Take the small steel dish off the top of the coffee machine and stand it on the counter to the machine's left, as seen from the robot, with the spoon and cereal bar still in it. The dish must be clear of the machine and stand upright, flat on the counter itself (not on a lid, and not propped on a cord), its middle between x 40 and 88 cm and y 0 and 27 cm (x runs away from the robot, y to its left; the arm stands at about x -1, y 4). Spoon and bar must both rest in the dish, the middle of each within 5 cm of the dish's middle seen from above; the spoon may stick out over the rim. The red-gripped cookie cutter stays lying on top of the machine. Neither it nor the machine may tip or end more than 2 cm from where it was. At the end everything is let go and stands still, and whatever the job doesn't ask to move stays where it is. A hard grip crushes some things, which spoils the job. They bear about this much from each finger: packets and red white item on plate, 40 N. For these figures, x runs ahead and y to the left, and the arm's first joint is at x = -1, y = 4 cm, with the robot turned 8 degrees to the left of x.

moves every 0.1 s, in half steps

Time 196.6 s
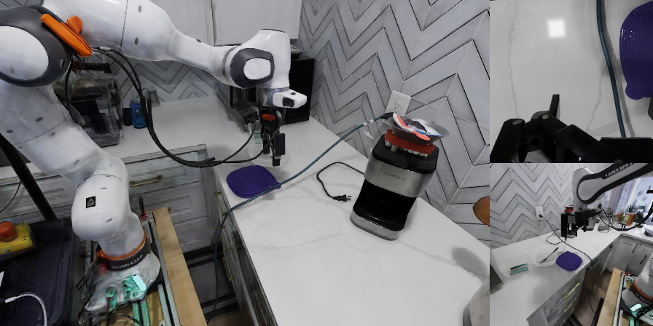C535 R518605400501599484478516596088e410515361

R513488495499492498500
R527478491495484496500
R551458485491472491490
R569442477487462489490
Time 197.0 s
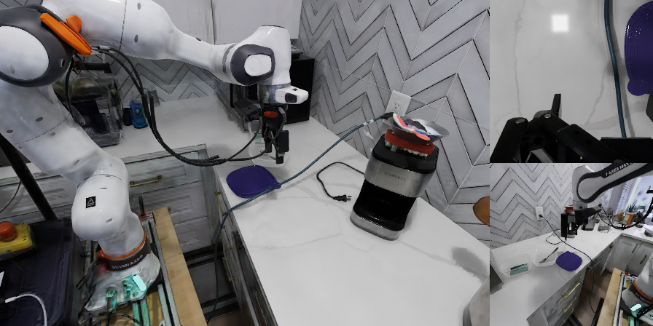C535 R520603400503598483473517595086e410515361

R584432474487454489486
R589428472486452487493
R593428472486450487488
R596428472485450488493
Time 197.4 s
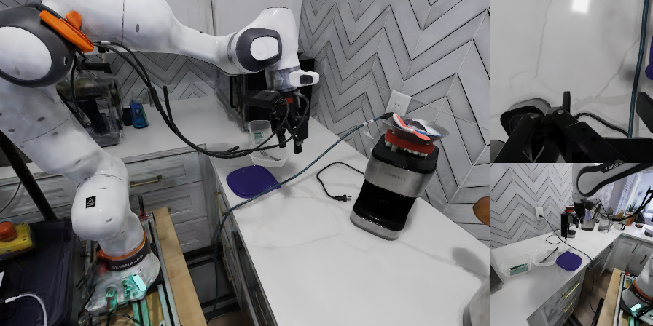C535 R532592395516596478451527583066e412515361

R596428472485448488489
R596428472485448488494
R596428472484448486489
R594428473484448486493
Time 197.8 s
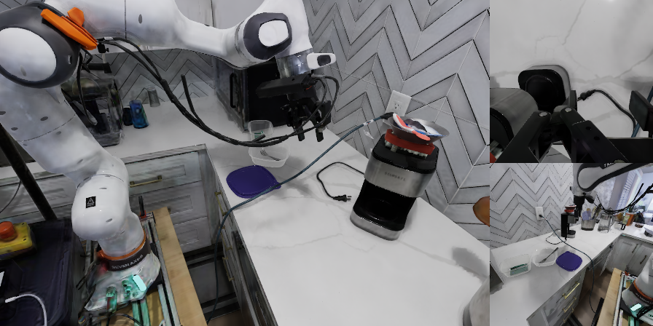C535 R543582392527594478436535569058e414515361

R594428473484448486486
R594428473484448486492
R596426472484448486487
R596426472484450486494
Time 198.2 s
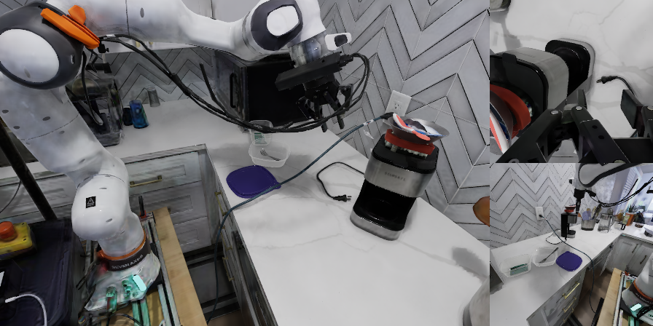C535 R557570388540589480423545545039e417515361

R596426472482450487488
R597426474482450487493
R596428477484450486489
R594430478484450486494
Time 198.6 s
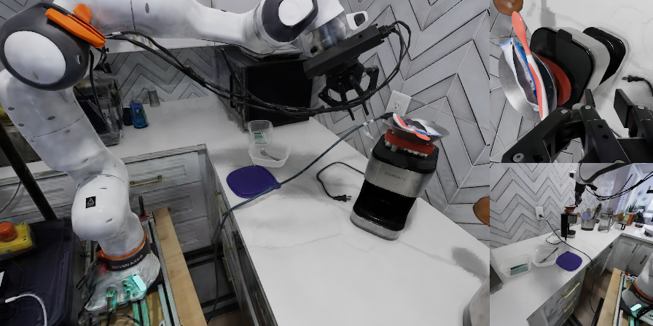C535 R570559384551584484418554521026e421516361

R582440484487456489492
R570450488491462491500
R549468495495474496500
R532482501498484496500
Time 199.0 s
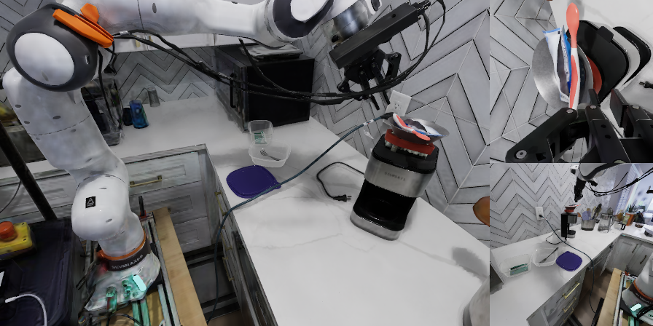C535 R578552381557582489418558504020e425516362

R521492505499492498500
R514496506
R512496505
R509496504
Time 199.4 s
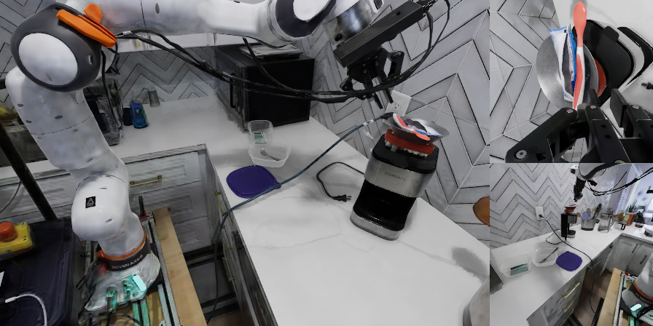C535 R579552381557581489418558502020e426516362

R509498504
R505500502
R504500500
hold
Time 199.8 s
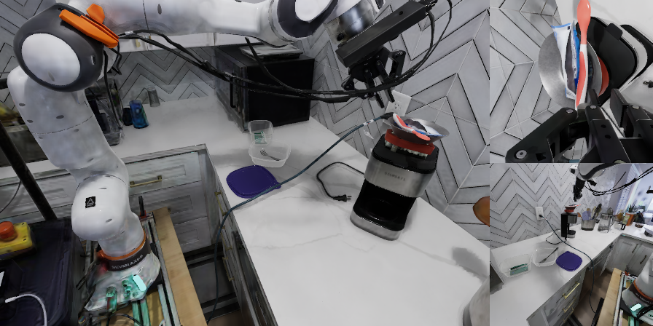C535 R580552382558581490419558502020e427517362

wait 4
R504514500502502499500
R513528502504504498500
R524550503503506496500
R531570504504510495500
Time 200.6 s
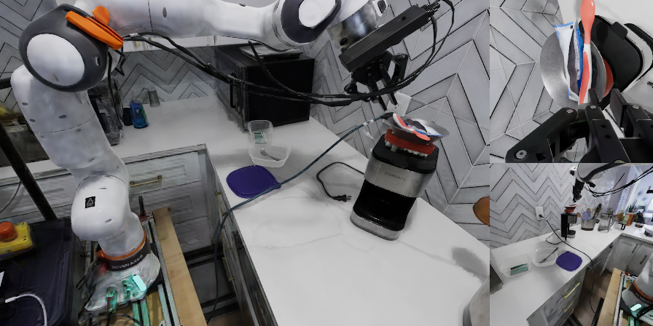C535 R583555382559581490419559502020e429517363

R530572500504510495500
R526566498503508496500
R521554493501508497500
R516544492499506498500
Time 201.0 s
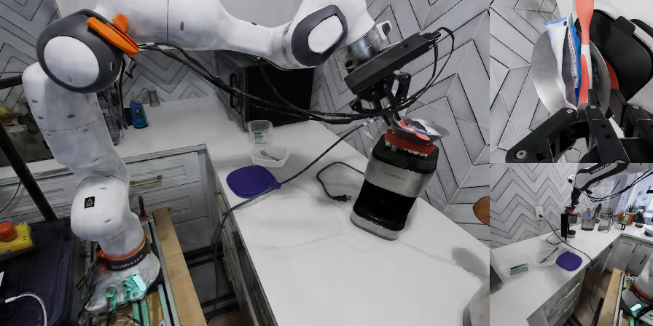C535 R589564382559580491420560505020e433518364

R511538492
R510534493
R503524494499504498480
R497516495499504498480
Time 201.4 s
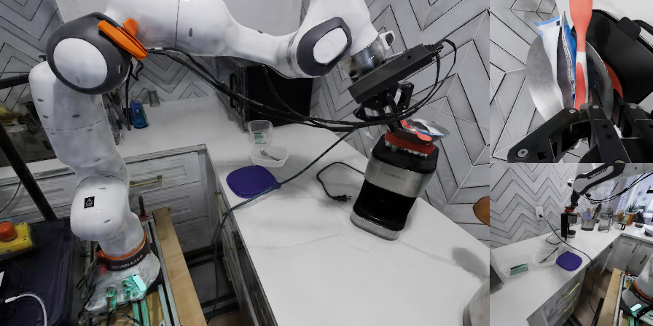C535 R591568382559580490420560505011e436519365

R494510497499504498484
R492506497499504498493
R489506497500504500495
R489506497500504500495
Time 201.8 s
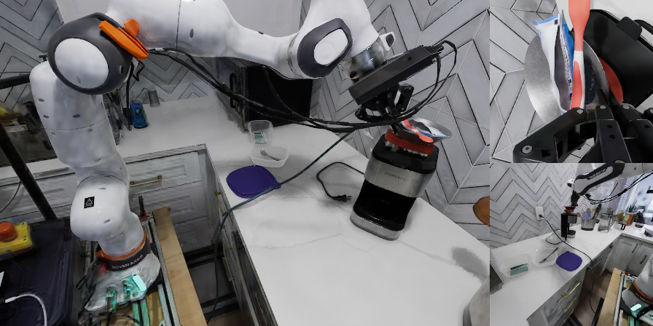C535 R591568382559580490420560505005e436519365

R489506497500504500495
R489506497
R489506497
R488504499
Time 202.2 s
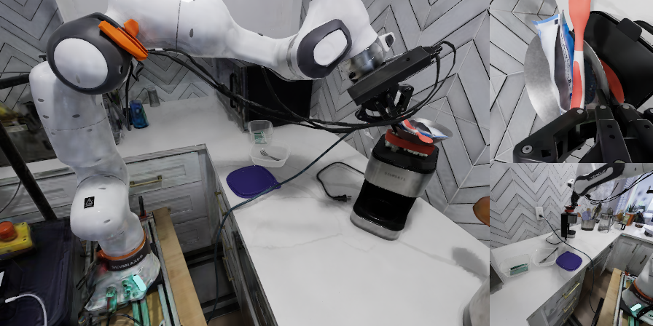C535 R591569381560579489421561506005e436519365

R488504499
R489496501
R490486503
R493468504
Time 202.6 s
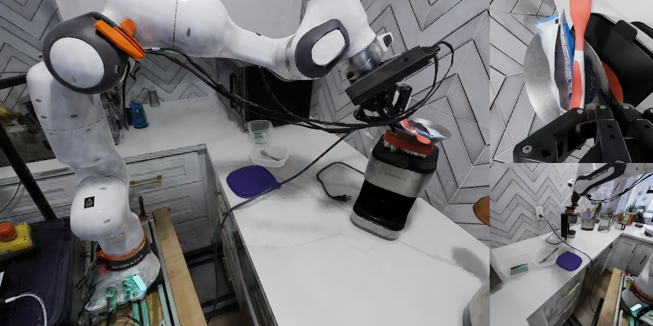C535 R590568381560580489421560507005e435519364

R494452505
R495444507
R499440507
R504450507
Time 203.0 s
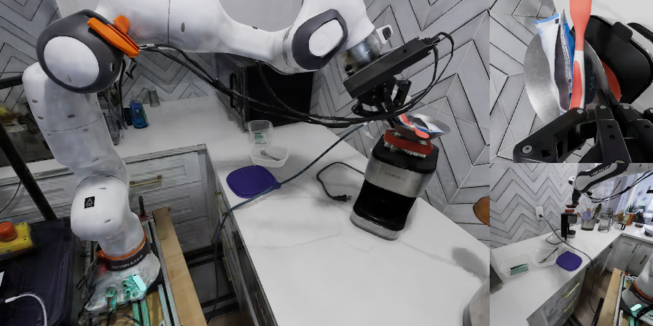C535 R588565381559580489420560507005e433518364

R508462507
R511472508
R511476508
R512478510
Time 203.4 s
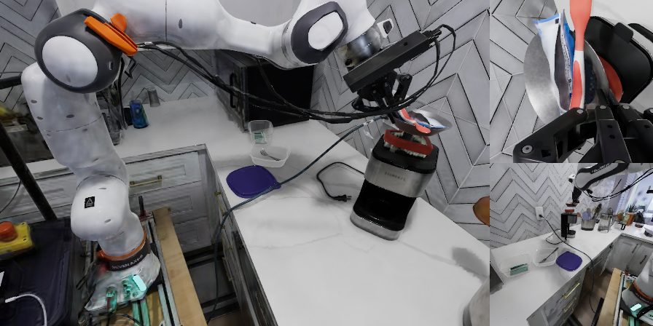C535 R588562381559580489420560507005e433518364

R511484508
R512494505
R509502504
R508506503
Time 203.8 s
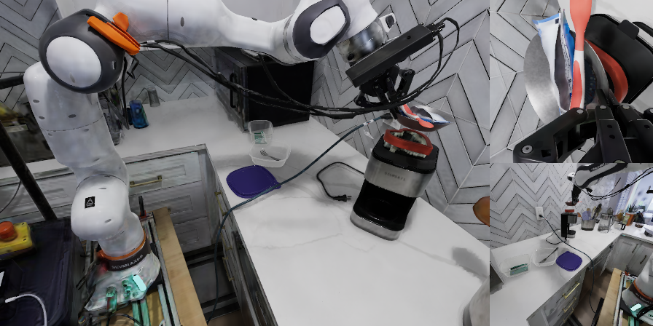C535 R589560382559580489420560507005e434518364

R504504500
hold
hold
R498496496
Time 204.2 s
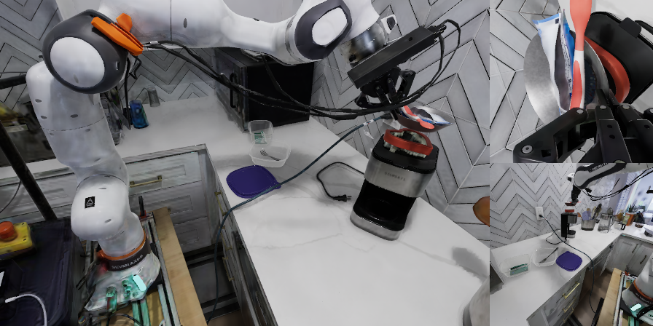C535 R590561382559580489420560506005e435519365

R496498497
R496500497
R497500499
hold
R496500500
R496500500
R479500507501496497495
R462500513501490497495
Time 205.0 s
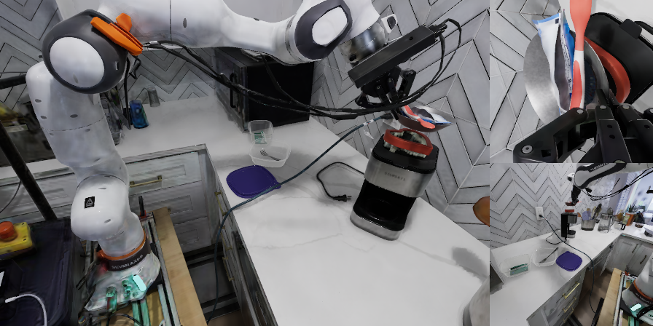C535 R590560382559580489420560506005e435519364

R434500521501484497495
R412500526503478496495
R415502522504480495495
R405504525503478494495
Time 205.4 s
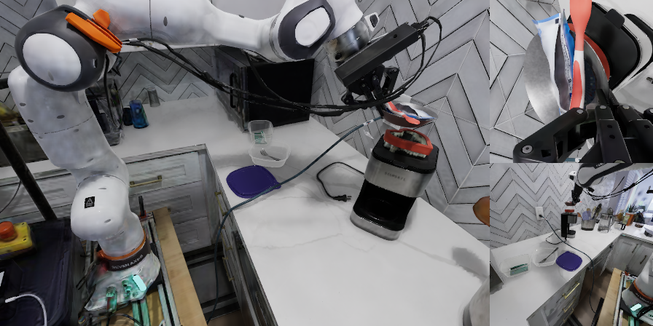C535 R581559385560580495420560499005e426516362

R399508528503476494495
R393510533503474494495
R389518533505472493495
R389524533505472493495
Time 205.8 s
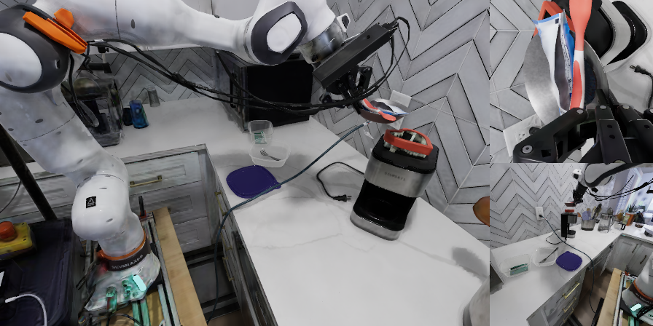C535 R568560390561579503422561489005e413515358

R390530531505474493495
R397546527506476495495
R405558525506478495495
R413568523506478495495
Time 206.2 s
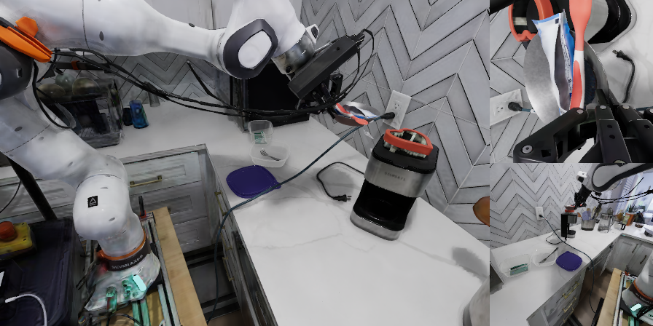C535 R555566394562578510424562481005e402516353

R428580517506482495495
R440588515506484495495
R452592512506488495495
R464594510507492496495
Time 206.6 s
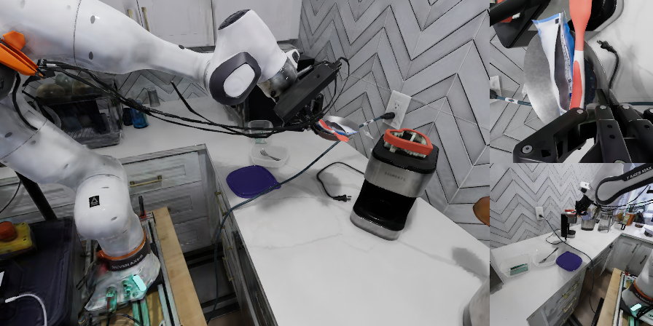C535 R547579396561578515426563476005e397517350

R474596507507494496495
R482594505505496497495
R491596505504496495495
R497598506504496495495
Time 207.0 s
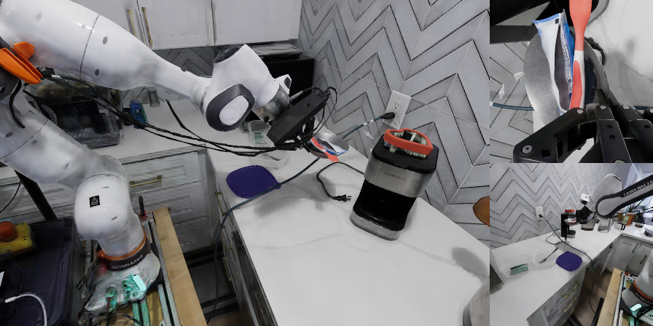C535 R544593396561577517427564476005e399517350

R501600506
R503600505
R504600507
R504598507
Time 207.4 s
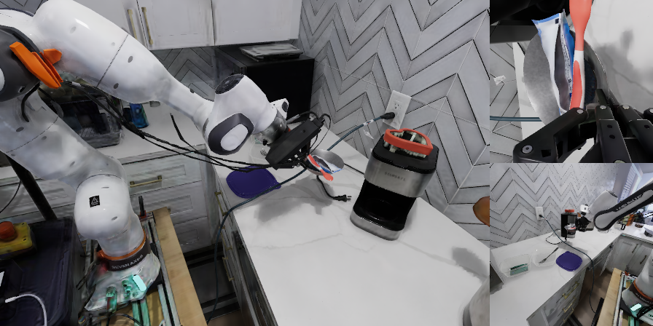C535 R544608396561577517427564476005e406516353

R504600507
R504600507
R504600507
R504596507
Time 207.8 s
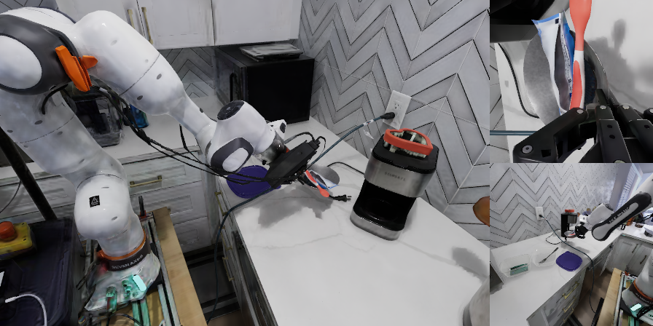C535 R544623396562577518427564476005e417515358

R505588506
R505576504
R505558504
R503546505
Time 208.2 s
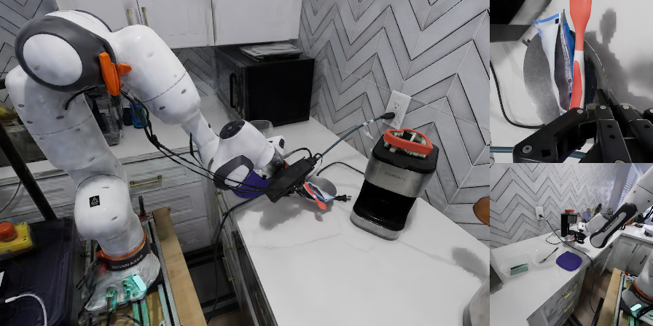C535 R544635396561577517427564475005e427517362

R503536505
R503528505
R503524505
R503518505
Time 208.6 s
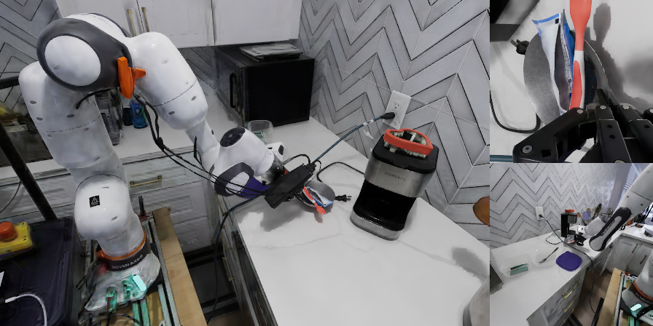C535 R544639396561577517427564474005e432518364

R503516505
R503516505
R503516505
R503514505
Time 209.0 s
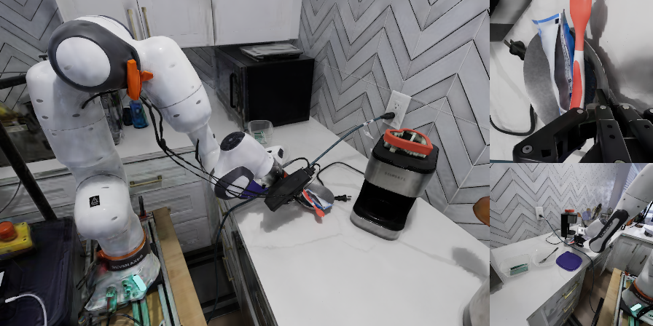C535 R544642396562577517428564474005e434519366

R503508505
R503506505
R500504504
R500504504
R500504504
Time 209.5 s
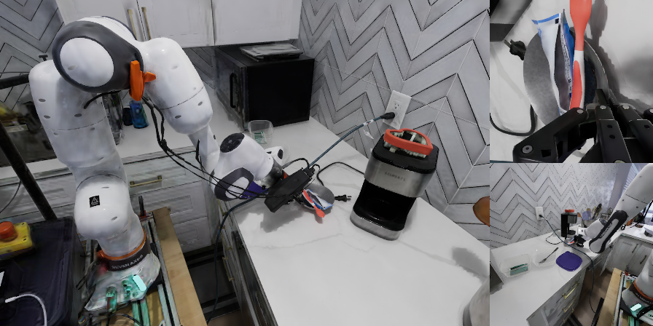C535 R544642396562576518428565475005e435519366

R500504504
R500504504
R500504504
R500504504
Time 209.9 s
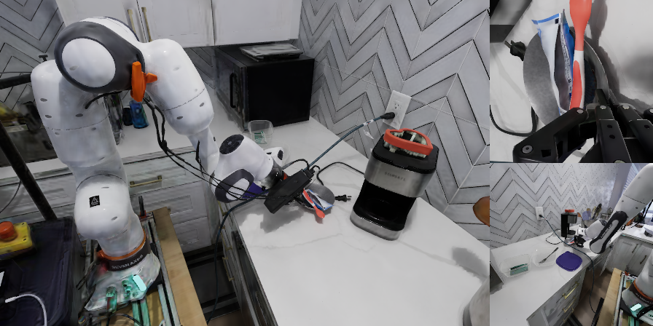C535 R545643396563576518428565476005e436519366

R500502504
R498502505
R497502504
R499502503
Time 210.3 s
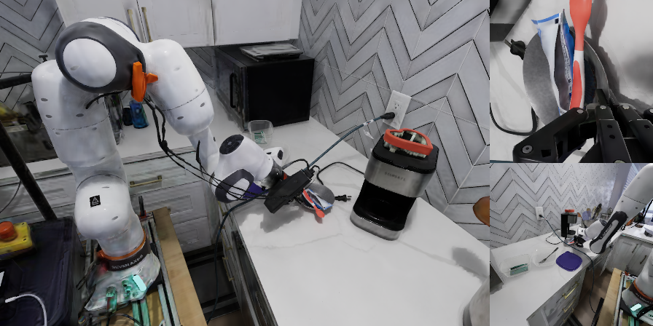C535 R545643397563576519428565476005e436519367

hold
hold
hold
R500502500498500501514
R500502500498500501513
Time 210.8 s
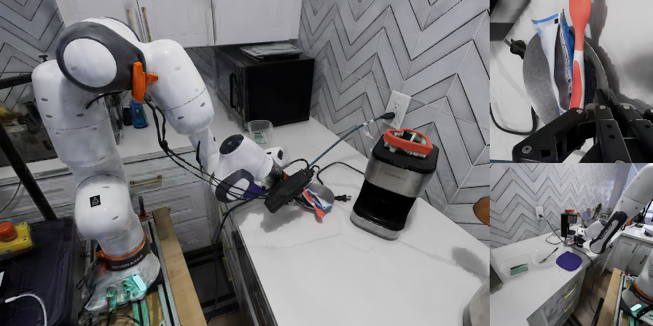C535 R544643397563576519428565476011e437519367

R499502498498500501512
hold
R503496496
R503496496
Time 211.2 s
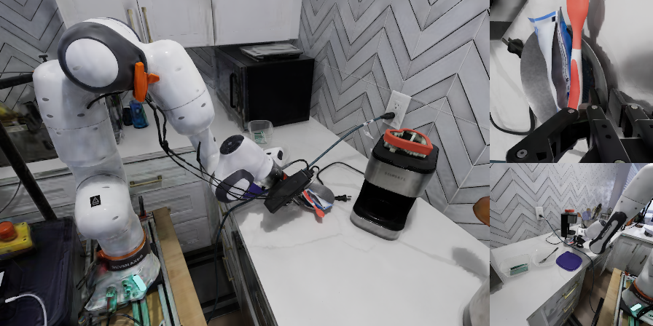C535 R544643397562576519428565476018e437519367

R501496497
R499496498
R499496498
R499496498
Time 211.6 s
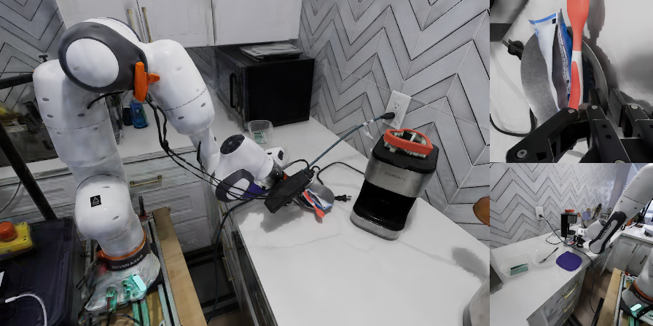C535 R545643397562576518428565476018e437519367

R499496498
R491488496
R481480494
R469462492500500500506
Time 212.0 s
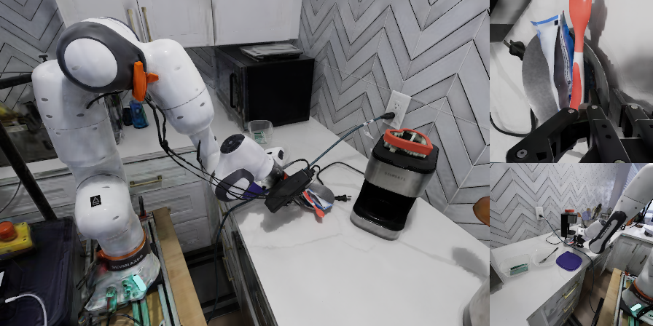C535 R545643396562576518428565475019e435519366

R454448490503500501506
R445424490503498501535
R443406489503496501531
R444400488502494499540
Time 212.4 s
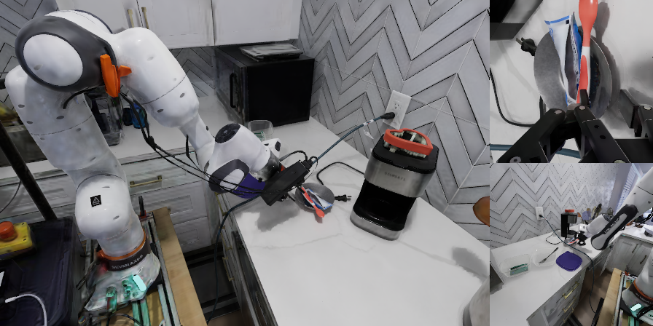C535 R541633396562576518428564475041e424516361

R446402488502494499540
R452422487502494499540
R458442488499496498533
R469468492499496498524
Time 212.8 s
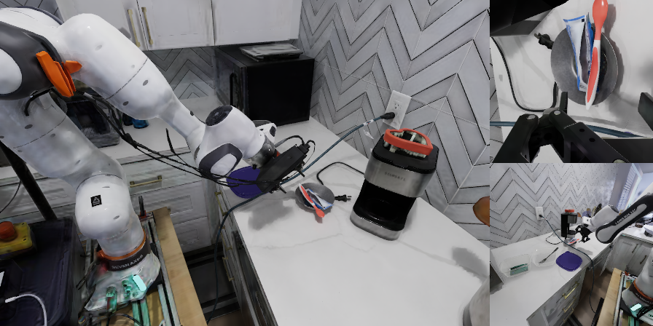C535 R537622395562576520428565475078e410515353

R477486494499496498515
R483496493499498498506
R487502493
R490500494
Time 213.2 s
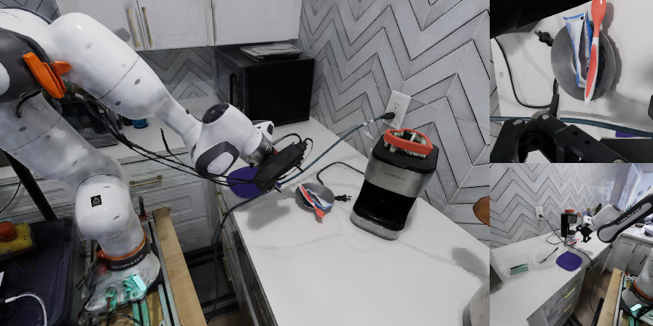C535 R535621395561576520428565474088e407516352

R491500496
R493498495
R495496494
R497496495
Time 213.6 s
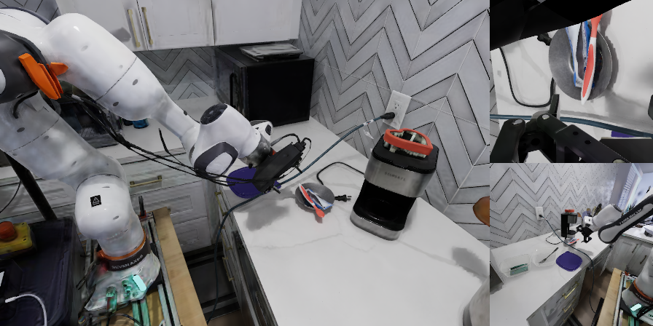C535 R534621394561576520429565473088e406516351

hold
hold
hold
hold
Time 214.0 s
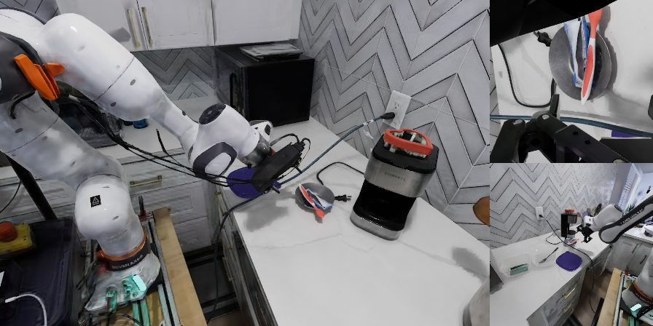C535 R534620394562576520429565474088e405516351

hold
hold
hold
hold
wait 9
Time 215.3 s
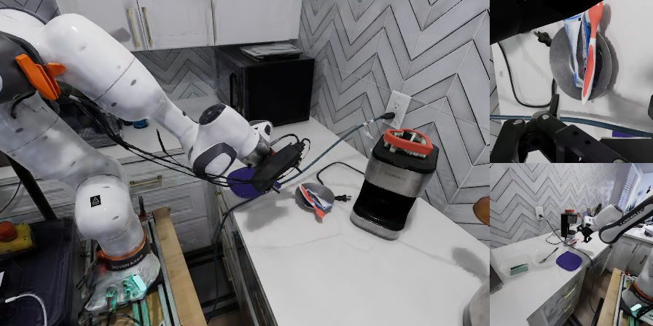C535 R534621394562576520429565474088e406516351

hold
hold
hold
hold
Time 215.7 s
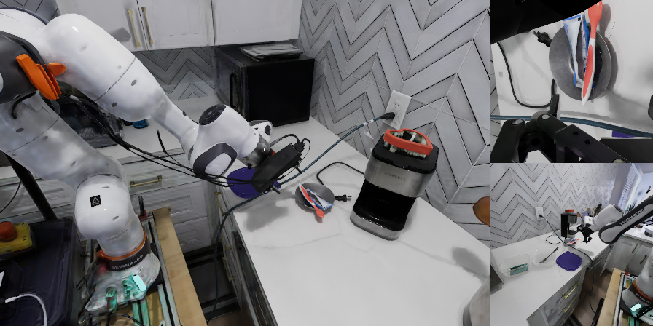C535 R534621394562576520429565474088e406516351

done
